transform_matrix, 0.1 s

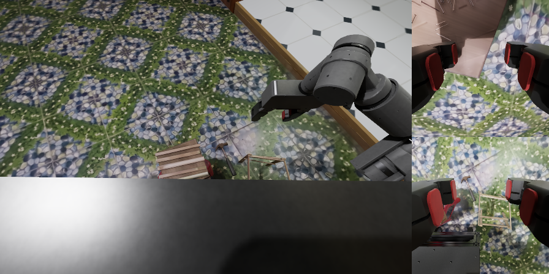R 560 -263 302, 28 0 -96, 0 -100 0, 106. L 169 690 -89, -13 2 -99, -91 -41 12, 106. Base. Camera 137 -2 984, 43 0 -90, 1 -100 1
right matrix: 0.960 -0.002 0.281 0.560 -0.002 -1.000 0.000 -0.263 0.281 0.000 -0.960 0.302; gripper: 0.106
left matrix: 0.401 -0.906 -0.135 0.169 -0.913 -0.407 0.016 0.690 -0.069 0.117 -0.991 -0.089; gripper: 0.106
base: 0.000 0.000 0.000

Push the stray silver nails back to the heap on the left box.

right matrix: 0.960 -0.002 0.282 0.560 -0.002 -1.000 0.000 -0.263 0.282 -0.001 -0.960 0.302
left matrix: 0.400 -0.907 -0.134 0.170 -0.914 -0.406 0.016 0.688 -0.069 0.116 -0.991 -0.090; gripper: 0.105
